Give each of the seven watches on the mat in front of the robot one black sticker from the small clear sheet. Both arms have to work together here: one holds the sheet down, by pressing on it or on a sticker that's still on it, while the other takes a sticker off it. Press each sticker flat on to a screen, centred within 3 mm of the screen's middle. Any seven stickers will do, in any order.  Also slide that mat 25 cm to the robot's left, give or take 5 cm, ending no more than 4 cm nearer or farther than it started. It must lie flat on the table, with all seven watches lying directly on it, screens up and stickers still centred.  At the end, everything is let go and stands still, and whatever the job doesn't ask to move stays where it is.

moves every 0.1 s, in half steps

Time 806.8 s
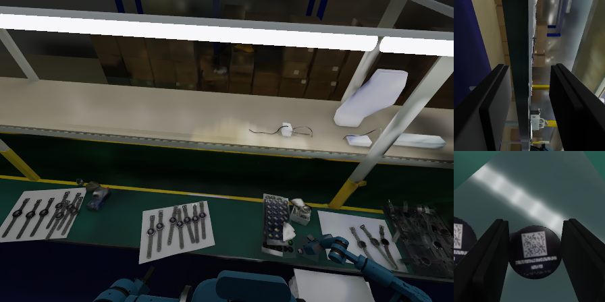C545 R625812375483594530587500549032e688738296 L411814342540500592499400500025e352752241

R528498544e504470528
R532498543
R530498546
R523498536
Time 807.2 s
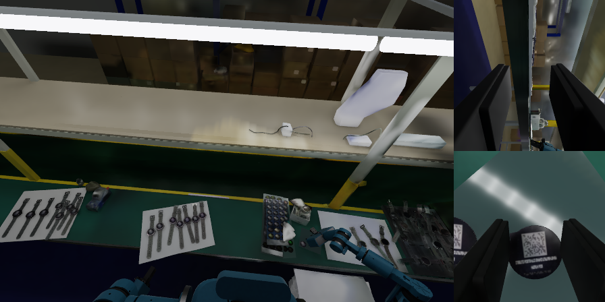C545 R632812385484594530587499549032e689734301 L411814342540500592499400500025e352752241

R516500527e500480520
R507504513e501480516
R506506503
R502508500
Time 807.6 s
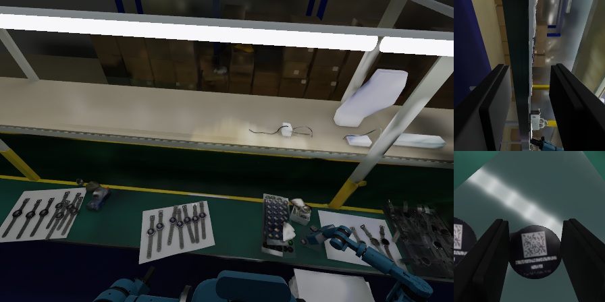C545 R633813387483594531587500549032e689732303 L411814342540500592499400500025e352752241

R500508500
R500506500500500500514
R500502500500500500510e501492506
Re501490506
